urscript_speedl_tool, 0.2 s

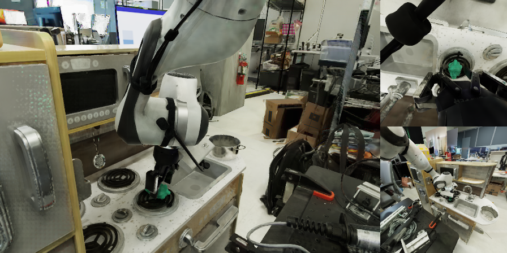R -66 425 599, -14 98 14, -45 6 -89, 66. Camera 533, 2 36 93, 100 -4 0

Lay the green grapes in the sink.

speedl(in_tool([-0.002, 0.000, 0.001, 0.00, 0.00, 0.00]), a=5)
rq_move(53)
